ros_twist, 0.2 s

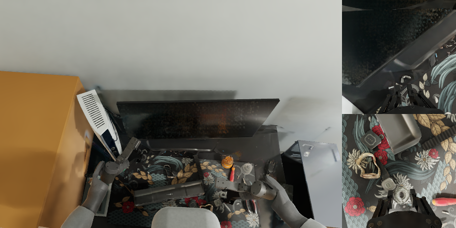R 286 -196 77, 7 43 -90, 99 -16 0, 34. L 470 223 51, 64 -37 -68, -49 -87 1, 14. Camera 48 51 1325, 45 2 -89, 8 -100 2

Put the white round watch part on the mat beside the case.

right_twist: {linear: {x: -0.131, y: 0.231, z: 0.065}, angular: {x: 0.04, y: 0.00, z: -0.84}}
right_gripper: {position: 0.023}
left_twist: {linear: {x: 0.000, y: 0.000, z: 0.000}, angular: {x: 0.00, y: 0.00, z: 0.00}}
left_gripper: {position: 0.013}
